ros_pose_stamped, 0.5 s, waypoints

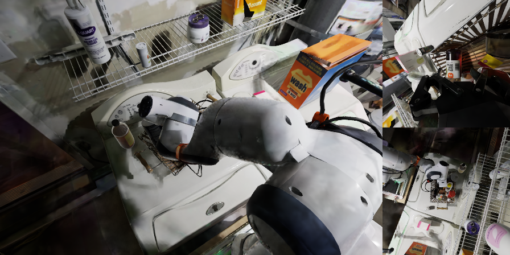R 503 -63 117, 2 -59 -81, 32 77 -55, 82. Camera 123 195 825, 47 -27 -84, -50 -87 0
pose: {position: {x: 0.5033, y: -0.0630, z: 0.1171}, orientation: {x: 0.151, y: 0.939, z: -0.304, w: 0.058}}
gripper: {position: 0.0821}

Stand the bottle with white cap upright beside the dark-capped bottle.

pose: {position: {x: 0.5048, y: -0.1046, z: 0.0536}, orientation: {x: 0.155, y: 0.940, z: -0.297, w: 0.069}}
gripper: {position: 0.0818}
